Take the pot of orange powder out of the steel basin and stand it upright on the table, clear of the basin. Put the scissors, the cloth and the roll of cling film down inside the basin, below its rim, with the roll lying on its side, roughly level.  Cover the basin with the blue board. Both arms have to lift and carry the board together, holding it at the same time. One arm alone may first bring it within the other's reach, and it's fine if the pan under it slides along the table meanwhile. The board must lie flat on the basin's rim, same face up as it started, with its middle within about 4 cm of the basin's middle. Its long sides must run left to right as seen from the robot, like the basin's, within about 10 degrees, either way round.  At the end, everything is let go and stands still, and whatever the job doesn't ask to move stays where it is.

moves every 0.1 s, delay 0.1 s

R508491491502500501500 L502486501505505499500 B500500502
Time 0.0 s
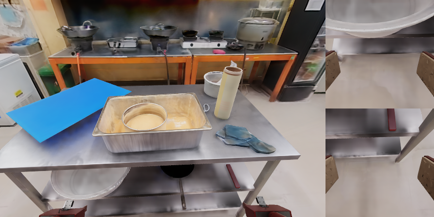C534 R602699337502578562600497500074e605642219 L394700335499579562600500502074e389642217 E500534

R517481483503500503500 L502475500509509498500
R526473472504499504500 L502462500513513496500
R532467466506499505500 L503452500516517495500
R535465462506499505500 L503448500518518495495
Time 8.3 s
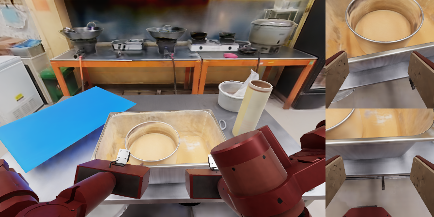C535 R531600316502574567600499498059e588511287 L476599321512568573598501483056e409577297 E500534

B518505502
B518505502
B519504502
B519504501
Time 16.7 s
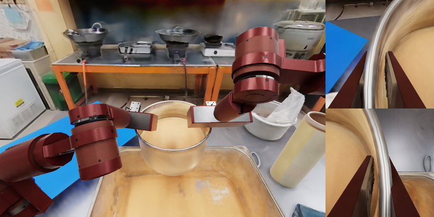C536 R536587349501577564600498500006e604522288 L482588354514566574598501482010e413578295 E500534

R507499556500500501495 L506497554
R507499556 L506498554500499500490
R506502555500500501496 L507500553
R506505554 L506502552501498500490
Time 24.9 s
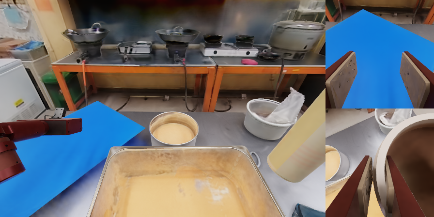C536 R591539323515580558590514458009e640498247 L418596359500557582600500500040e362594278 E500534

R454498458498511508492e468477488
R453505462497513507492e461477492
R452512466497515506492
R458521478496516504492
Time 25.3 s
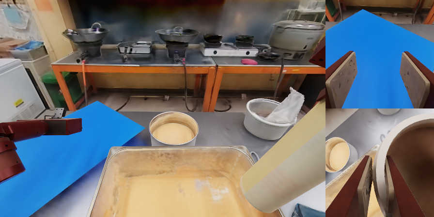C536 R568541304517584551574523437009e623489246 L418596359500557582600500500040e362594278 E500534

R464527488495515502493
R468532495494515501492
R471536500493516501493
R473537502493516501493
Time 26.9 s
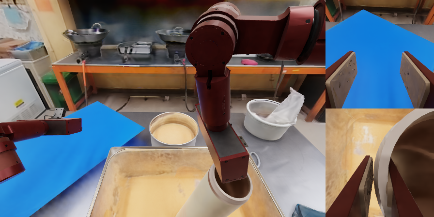C536 R535586305526596508510506401008e581504274 L417596359500557582600500500040e362594278 E500534

R500499500
hold
hold
hold
R488497500500500503494
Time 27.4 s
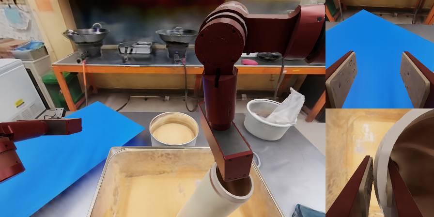C536 R535586305524597508510506401007e583504275 L417596359500557582600500500040e362594278 E500534

R477493500500501506494
R469495500500501508494
R464499500499500509494
R463501499499500509494
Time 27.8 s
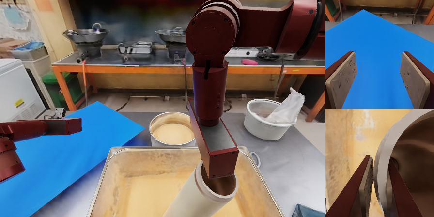C536 R525584305515599507509506401007e580505275 L417596359500557582600500500040e362594278 E500534

R462500499499501510494
R463500499499501509494
R465501500500501509494
R473502500500500507494
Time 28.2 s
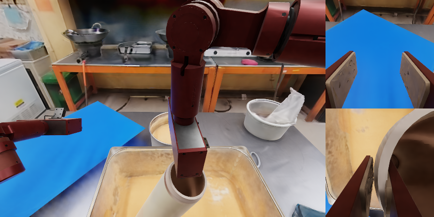C536 R507585304499600506507506400007e574509277 L417596359500557582600500500040e362594278 E500534

R481503499499500504494
R485504499
R487505500500500502494
R493503500
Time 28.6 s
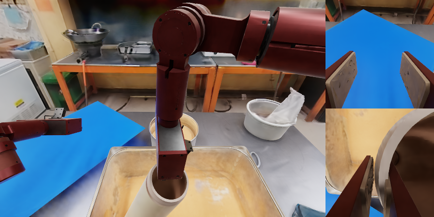C536 R500586304494600506507506400006e571511277 L417596359500557582600500500040e362594278 E500534

hold
hold
hold
R512502501
R524504501
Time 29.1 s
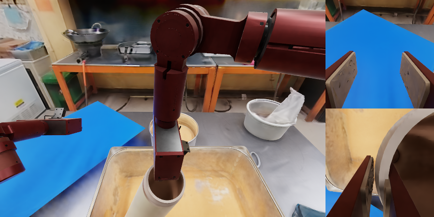C536 R500586304493600506507506400006e574511278 L417596359500557582600500500040e362594278 E500534

R532506502500500501495
R537509502500500502495
R540512503500500503494
R541514503500500503494
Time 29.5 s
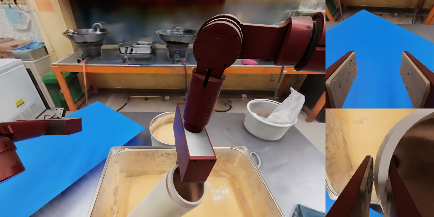C536 R515590304490599506506506400007e590509279 L417596359500557582600500500040e362594278 E500534

R542517503500500503494e543494496
R541520503500500504494e542495493
R539524503500500506494
R538526502500500507494
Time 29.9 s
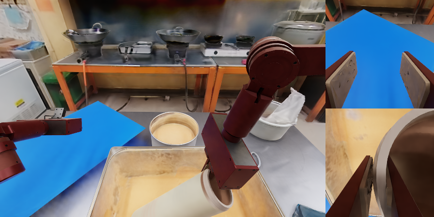C536 R530597306484598506505507400008e607508278 L418596359500557582600500500040e362594278 E500534

R529532501500500510493
R520537502500500514493
R504539501499501516492
R491538500499501516492e522531509
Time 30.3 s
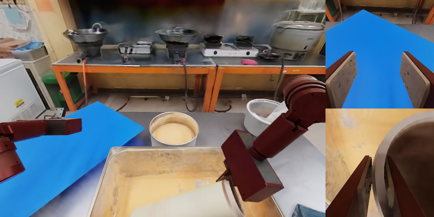C536 R541614306464593506503507400009e628520280 L418596359500557582600500500040e362594278 E500534

R488537500500500516492e518534509
R489536500500500516492
R492537499499500516492
R496538499499500516492
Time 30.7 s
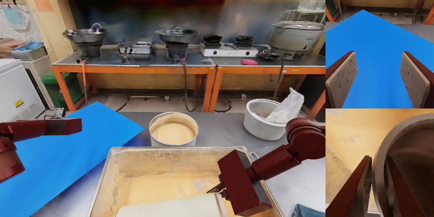C536 R535630306442581505502508400009e638538283 L417596359500557582600500500040e362594278 E500534

R499533499499501513492
R501529499499501510492
R501521499500500507492
R501514499499501505492
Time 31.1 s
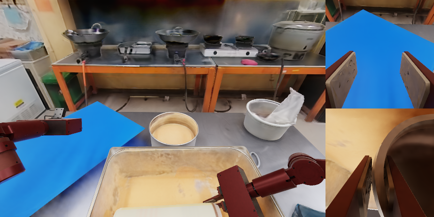C536 R534641306430571505501508400009e646557282 L417596359500557582600500500040e362594278 E500534

R501506499
R500502499
hold
hold
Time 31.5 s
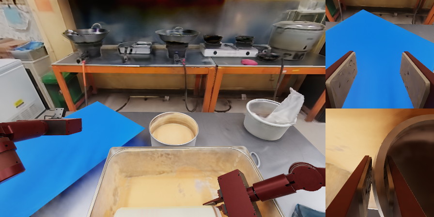C536 R535643305428569505500508400009e648562280 L417596359500557582600500500040e362594278 E500534

R500500500500500500524
R500500500500500500524
R500500500500499499508
hold
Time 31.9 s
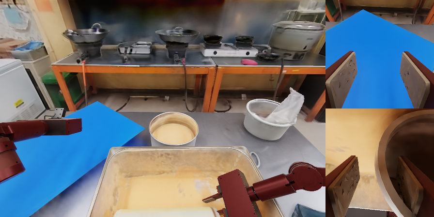C536 R535643306428569505501508400033e648562280 L417596359500557582600500500040e362594278 E500534

hold
hold
R510490500
R520479499
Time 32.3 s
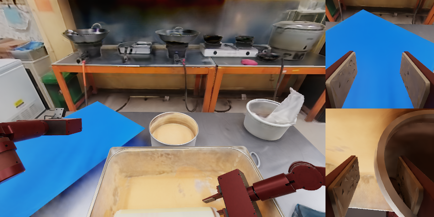C536 R536642306428569505501508400033e649561280 L417596359500557582600500500040e362594278 E500534

R521468499
R519461499
R511450500
R505441501
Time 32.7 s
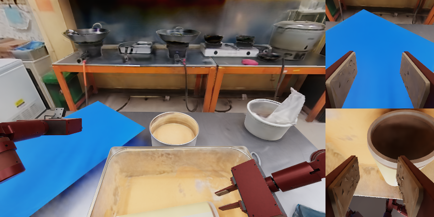C536 R543628305428569505501507400033e656553272 L418596359500557582600500500040e362594278 E500534

R508445500501499498500
R513453498502498496500
R525471495504494492512
R536488492504492488512
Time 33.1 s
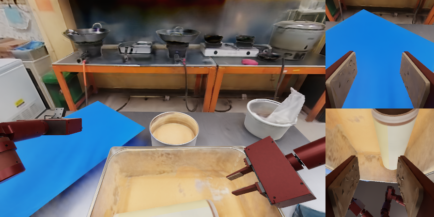C536 R550605303433574503506510401042e659540265 L417596359500557582600500500040e362594278 E500534

R547504489505490483518
R555516487506488480515
R558519487506488479517
R559519487506489478514
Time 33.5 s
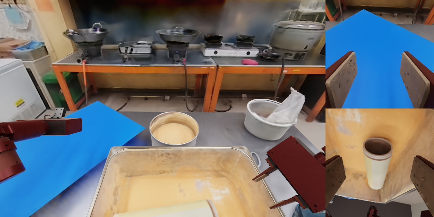C536 R573610298456590501526514404071e662533258 L417596359500557582600500500040e362594278 E500534

R559519487505490478500e503483484
R560519488505490477500
R561518488505492476500
R560517488505492477500
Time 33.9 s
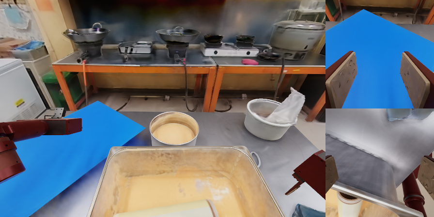C536 R600619293489599504544509411074e664528251 L417596359500557582600500500040e362594278 E500534

R555516489505493479500
R550515490505494480500
R538511493503495485500
R526507495502496489500e496491499
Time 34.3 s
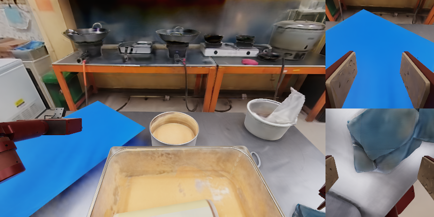C536 R621626288516598511554500416074e664525248 L418596359500557582600500500040e362594278 E500534

R513503497501498494500e496492500
R503499500
hold
hold
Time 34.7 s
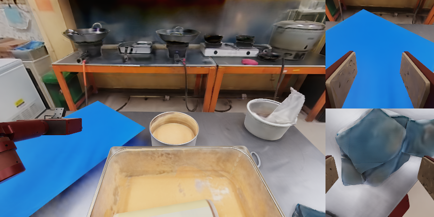C536 R624627288521597512555498417074e664524248 L417596359500557582600500500040e362594278 E500534

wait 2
R505513502498502504500
R509526504496503508500
R512536504495504509500
R512543505495505510500
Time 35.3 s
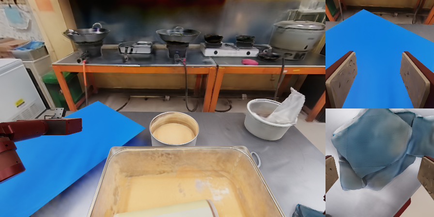C536 R627636290512599507553500415074e667529247 L417596359500557582600500500040e362594278 E500534

R508540502496504506500
R504535499498502502500
R501525499
R500516499
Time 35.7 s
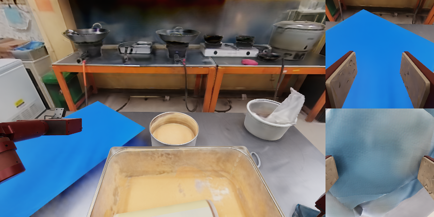C536 R629649291506600503550500413074e669536249 L417596359500557582600500500040e362594278 E500534

R500507500500499500460
R500502499500499500460
R500500499500501500460
R501500500500501500460
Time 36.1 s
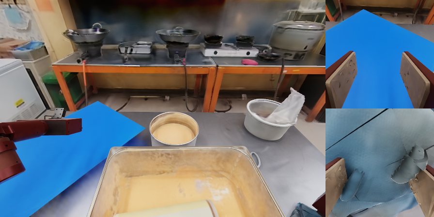C536 R629652291506600504550500414051e668537251 L417596359500557582600500500040e362594278 E500534

R501501500500500500460
R500500500500500500460
hold
hold
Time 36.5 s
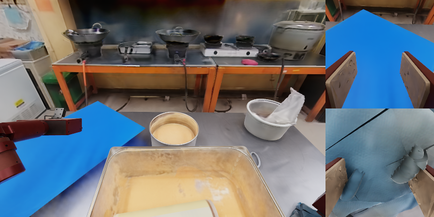C536 R629652291506600504550500413051e668537251 L417596359500557582600500500040e362594278 E500534

hold
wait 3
R498485502500496500490
R496470504501492500490
R493455507502489500460
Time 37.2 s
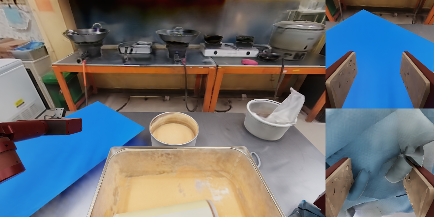C536 R628647292506600504554500416031e669536249 L417596359500557582600500500040e362594278 E500534

R491443508502487500480
R491437510503486500492
R491436510503485501492
R490436510503485501492
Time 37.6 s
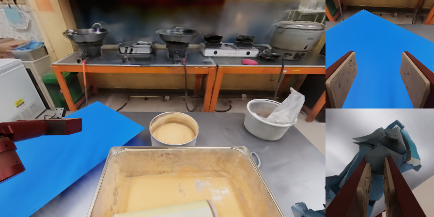C536 R625623295505600508571502430009e669529242 L417596359500557582600500500040e362594278 E500534

R490436510503485500492
R487436510503485500492
R484437510503484500492
R474443512503480500492
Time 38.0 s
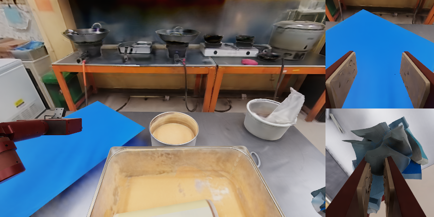C536 R619592300501599513588506452009e665521239 L417596359500557582600500500040e362594278 E500534

R465447513503478501492
R455458514504476501492
R447468515504474500492
R441480515504474500492
